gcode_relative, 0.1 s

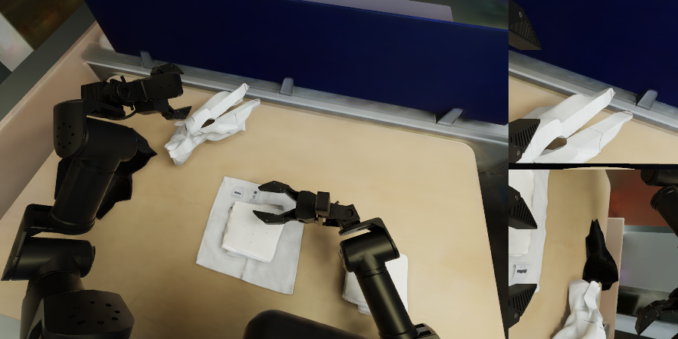R 380 117 80, -1 97 -25, 100 4 8, 69. L 583 390 255, 78 -9 -62, -61 -32 -72, 86. Camera 143 65 767, 43 12 -89, 26 -97 0

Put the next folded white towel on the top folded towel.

T1 G91 G1 X0.5 Y0.4 Z6.1 A0.0 B0.0 C0.0 S97.3
T2 G91 G1 X0.0 Y0.0 Z0.0 A0.0 B0.0 C0.0 S86.2
